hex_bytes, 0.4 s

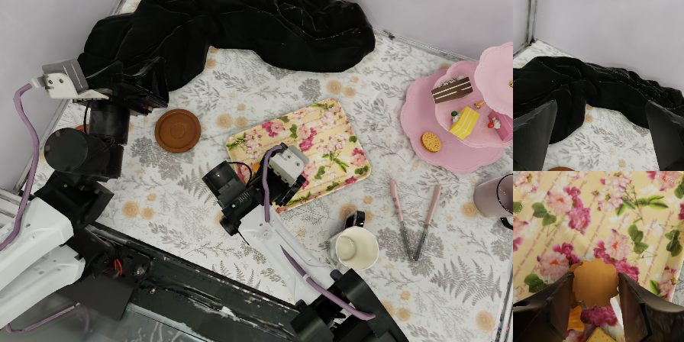R 75 724 156, 64 43 63, 72 -4 -70, 43. L -205 507 293, 11 -10 99, 91 -39 -14, 86. Camera 765, 0 98 21, 100 0 0

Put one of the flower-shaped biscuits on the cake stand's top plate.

8457F97DD80E80381B936800800800800800800000
